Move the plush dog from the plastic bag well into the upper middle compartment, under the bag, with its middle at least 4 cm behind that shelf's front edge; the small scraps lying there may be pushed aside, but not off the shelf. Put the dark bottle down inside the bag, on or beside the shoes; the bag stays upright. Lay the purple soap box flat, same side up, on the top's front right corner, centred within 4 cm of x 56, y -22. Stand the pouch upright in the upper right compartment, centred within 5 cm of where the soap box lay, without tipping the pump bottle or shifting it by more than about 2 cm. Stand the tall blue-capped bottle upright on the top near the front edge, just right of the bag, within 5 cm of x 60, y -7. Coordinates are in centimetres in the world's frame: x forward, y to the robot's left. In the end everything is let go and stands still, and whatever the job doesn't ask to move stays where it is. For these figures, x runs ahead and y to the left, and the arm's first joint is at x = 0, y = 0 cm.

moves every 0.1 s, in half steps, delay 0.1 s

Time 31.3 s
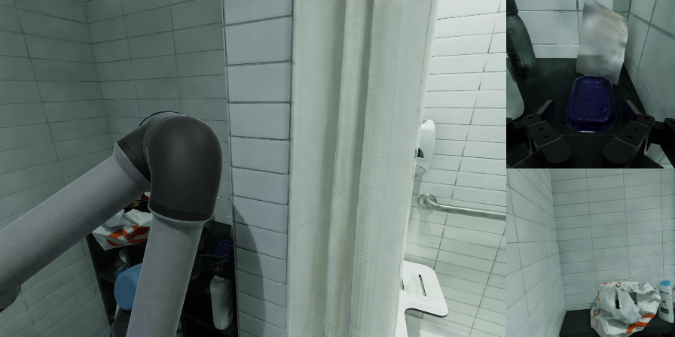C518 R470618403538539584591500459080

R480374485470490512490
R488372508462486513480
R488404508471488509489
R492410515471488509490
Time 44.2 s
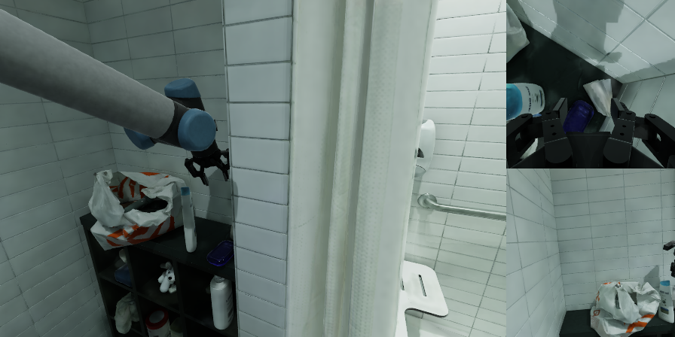C518 R474572425517592536597478509052

R554578506505486491500
R544566504505490491500
R528540502504494494500
R518526500503496496500
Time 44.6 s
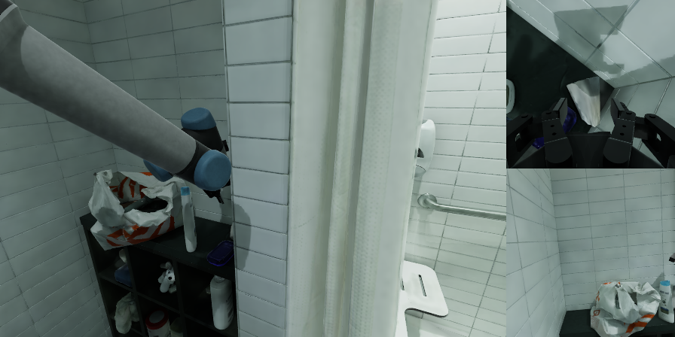C518 R483585426520589541595472516052

R509508500
R504504500
hold
hold
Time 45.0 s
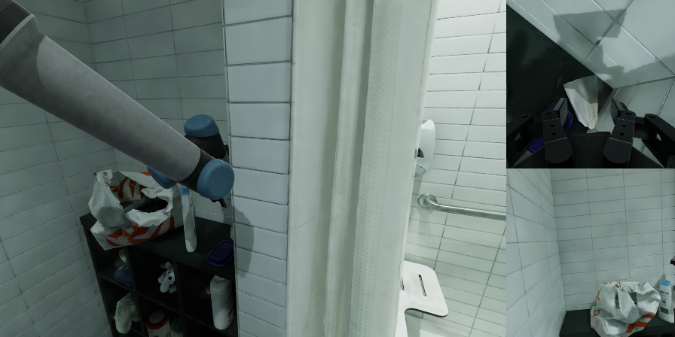C518 R484588426520589542594471517052

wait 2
R505514506
R507530514
R512554525
R515566533
R514562531
